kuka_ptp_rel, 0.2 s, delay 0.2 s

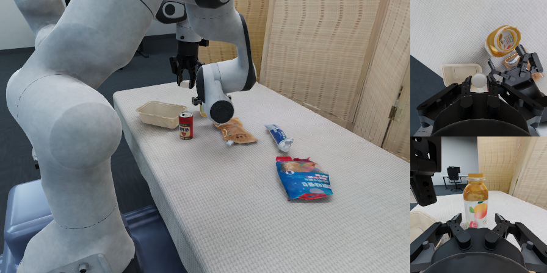R joints 18 41 21 -114 135 135 143, 489 266 87, 31 91 -26, 95 -32 1, 85. L joints -1 -11 4 -151 4 135 -86, 394 277 162, -9 3 -100, 66 -75 -8, 38. Camera 40 -707 526, 35 79 -50, 91 -40 0

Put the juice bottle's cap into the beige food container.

R: PTP_REL {A1 -1.20, A2 -2.01, A3 -0.28, A4 -2.96, A5 -0.27, A6 -1.53, A7 -0.87}
R: GRIP(81.8)
L: PTP_REL {A1 1.63, A2 -0.11, A3 0.11, A4 -3.65, A5 0.98, A6 3.04, A7 -3.57}
L: GRIP(0.0)
